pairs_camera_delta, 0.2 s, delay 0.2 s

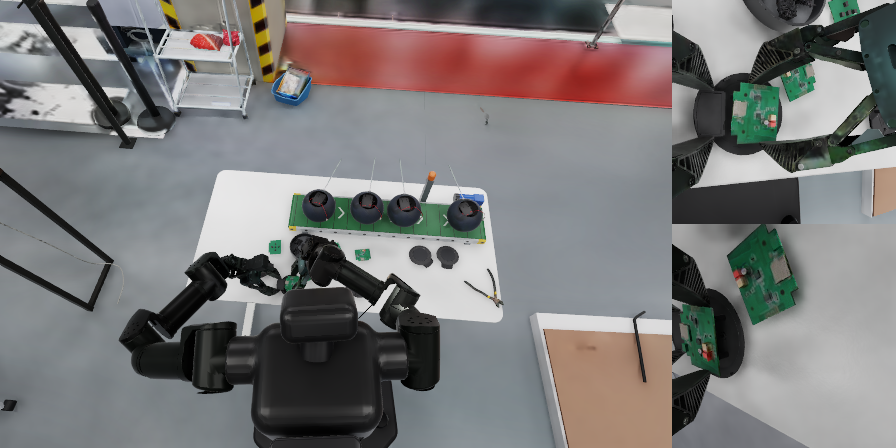R -167 228 1442, -48 62 62, 13 75 -65, 59. L -216 229 1445, 61 38 70, 1 88 -48, 43. Camera 1395, 1 -48 -88

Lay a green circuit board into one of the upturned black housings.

R: position x=-2 y=+2 z=+3 rotation rx=+8.7 ry=-0.7 rz=-0.8 grip=-10 | L: position x=+0 y=+0 z=+0 rotation rx=+0.0 ry=+0.0 rz=+0.0 grip=-8
